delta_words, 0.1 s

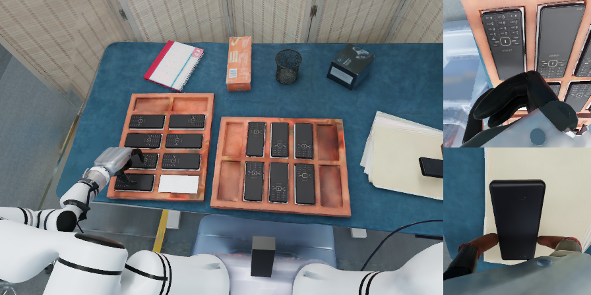R 540 813 298, 2 100 -3, 10 3 99, 54, tips -6 85 130, -14 134 147, -18 83 83, -33 84 73, -48 86 62. L -356 797 326, 41 91 -10, 16 3 99, 66, tips 12 82 131, 27 137 147, 33 80 94, 46 78 77, 62 74 66. Camera 889, -11 89 44, 99 12 0

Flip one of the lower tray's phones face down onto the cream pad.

R right 20 down 8 near 5 tipaway 1 tipright 3 close 22t500500500i500500500 L left 20 down 8 near 5 tipaway 1 ccw 1 tipleft 3 open 6t500501499i500500500
